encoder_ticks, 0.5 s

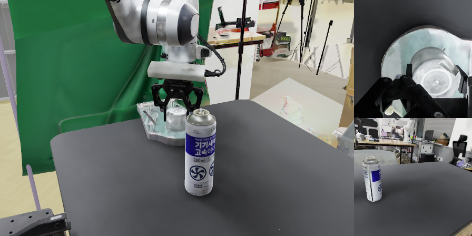R joints 32 55 18 -78 -16 129 -6, 500 523 52, -3 -1 -100, -86 51 2, 57. Camera 220 -231 442, 31 84 -43, 94 -35 0
2417,2669,2252,1156,1864,3512,1977,57

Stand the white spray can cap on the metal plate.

2422,2676,2244,1155,1853,3540,1979,18
